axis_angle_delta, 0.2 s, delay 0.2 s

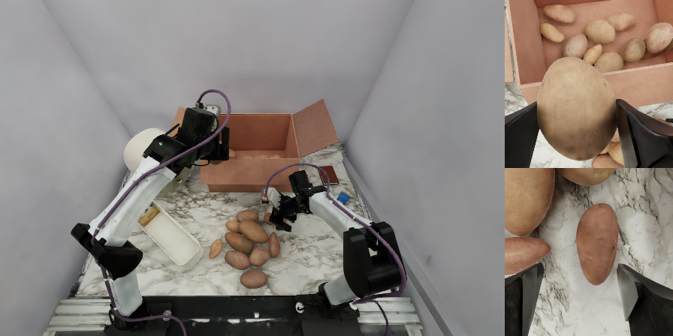R 292 -179 78, 15 58 -80, 96 -26 -1, 74. L 433 40 335, 79 -21 -57, -21 -98 7, 71. Camera -59 -59 851, 62 -3 -78, -5 -100 0

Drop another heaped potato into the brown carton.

right position: 2.0 1.4 -3.5; rotation: 0.69 -0.60 -0.40 4.8; gripper: 7.5
left position: 6.3 -0.7 2.7; rotation: -0.11 -0.99 -0.01 11.1; gripper: 3.0
